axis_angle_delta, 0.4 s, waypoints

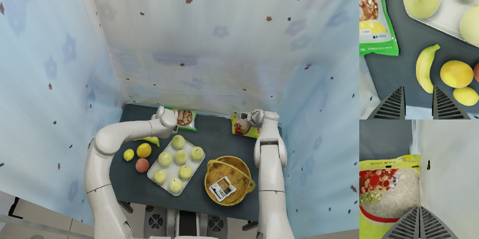R 750 -353 68, 49 -5 -87, 86 -9 50, 0. L 600 221 148, 25 31 -92, -96 19 -20, 51. Camera -4 53 1374, 48 1 -87, 4 -100 1

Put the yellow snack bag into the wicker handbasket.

right position: 0.4 0.1 -0.8; rotation: -0.04 0.53 0.84 0.4
left position: 0.0 0.0 0.0; rotation: 0.35 0.77 0.54 0.1; gripper: 5.1
